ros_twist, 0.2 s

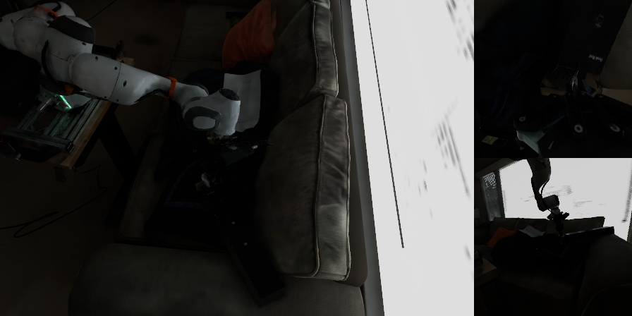R 652 -214 172, -12 -37 -92, -53 -76 37, 6. Camera 905 -796 1269, -14 53 -84, 97 26 0

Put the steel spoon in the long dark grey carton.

twist: {linear: {x: 0.001, y: -0.002, z: 0.001}, angular: {x: 0.01, y: -0.02, z: 0.01}}
gripper: {position: 0.000}
